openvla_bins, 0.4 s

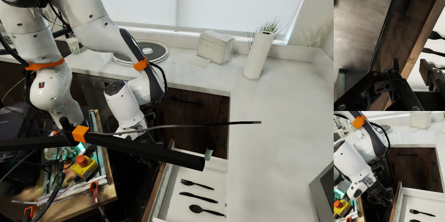R -51 206 713, 30 81 50, 95 -27 -13, 35. Camera 615, 0 -76 -65

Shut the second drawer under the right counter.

115 132 147 119 71 107 101
